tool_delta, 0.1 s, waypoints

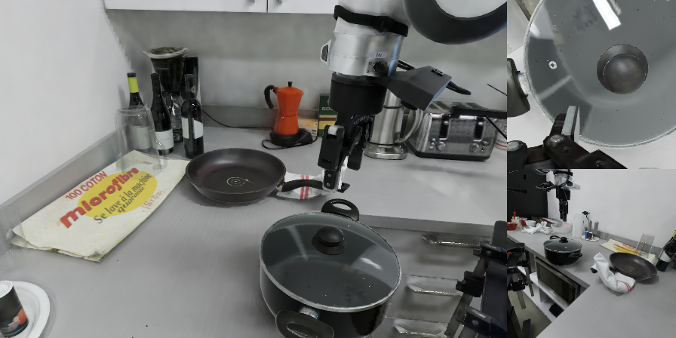R 145 239 438, 0 100 0, -61 0 -79, 88. Camera 502, 1 45 89, 100 -2 0

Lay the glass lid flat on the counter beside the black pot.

R499499550500500500500
